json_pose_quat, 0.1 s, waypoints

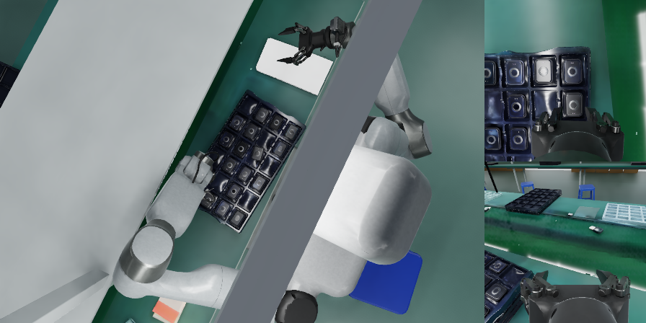R 299 -452 202, 75 32 -58, 37 -93 -3, 89. L 353 28 108, 0 0 -100, 99 -14 0, 45. Camera 208 25 1480, 3 -6 -100, -90 -43 0
{"right": {"position": [0.299, -0.452, 0.202], "rotation": [0.099, -0.873, -0.159, -0.450], "gripper": 0.089}, "left": {"position": [0.353, 0.028, 0.108], "rotation": [0.003, 0.754, 0.657, 0.001], "gripper": 0.045}}

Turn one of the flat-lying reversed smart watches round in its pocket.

{"left": {"position": [0.353, 0.029, 0.101], "rotation": [0.002, 0.752, 0.659, 0.001], "gripper": 0.044}}
